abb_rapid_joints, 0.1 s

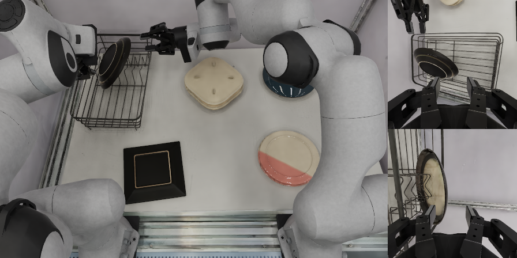R joints 9 51 22 -85 89 126 91, 637 200 198, 2 99 -17, 1 17 99, 48. L joints 12 -40 -8 -160 -18 144 63, 423 323 336, 44 -7 -89, -90 -1 -44, 42. Camera -154 5 973, 48 3 -87, -1 -100 -4
T_ROB_R: MoveAbsJ [9.4,50.5,22.1,-84.8,88.7,126.3,90.6], vmax, fine, tool0;
T_ROB_R: g_MoveTo 47.6;
T_ROB_L: MoveAbsJ [11.5,-40.1,-7.5,-159.6,-18.4,144.5,62.5], vmax, fine, tool0;
T_ROB_L: g_MoveTo 42.0;

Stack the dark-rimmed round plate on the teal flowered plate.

T_ROB_R: MoveAbsJ [9.9,50.4,21.9,-84.6,88.5,126.7,91.2], vmax, fine, tool0;
T_ROB_R: g_MoveTo 47.7;
T_ROB_L: g_MoveTo 41.7;
